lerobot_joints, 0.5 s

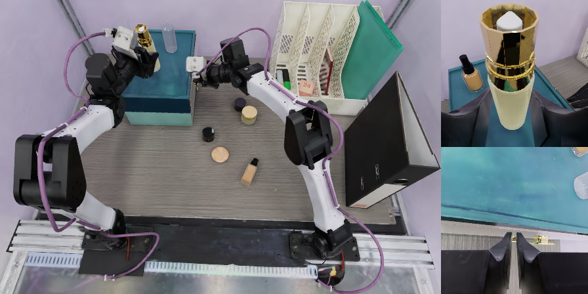R joints 32 137 121 -16 -39 -57, 504 108 151, 22 89 -41, 85 3 53, 7. L joints -1 90 56 40 21 3, 491 238 276, 92 -38 8, -37 -93 -8, 41. Camera -128 7 834, 48 1 -88, 4 -100 1
{"right_j1.pos": 31.8, "right_j2.pos": 136.8, "right_j3.pos": 121.1, "right_j4.pos": -16.0, "right_j5.pos": -39.3, "right_j6.pos": -56.8, "right_grip.pos": 9, "left_j1.pos": -1.4, "left_j2.pos": 90.1, "left_j3.pos": 55.6, "left_j4.pos": 39.5, "left_j5.pos": 20.9, "left_j6.pos": 2.9, "left_grip.pos": 48}

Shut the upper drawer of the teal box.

{"right_j1.pos": 33.5, "right_j2.pos": 142.2, "right_j3.pos": 127.6, "right_j4.pos": -17.0, "right_j5.pos": -36.0, "right_j6.pos": -54.8, "right_grip.pos": 9, "left_j1.pos": -1.4, "left_j2.pos": 90.1, "left_j3.pos": 55.6, "left_j4.pos": 39.4, "left_j5.pos": 20.9, "left_j6.pos": 2.9, "left_grip.pos": 0}
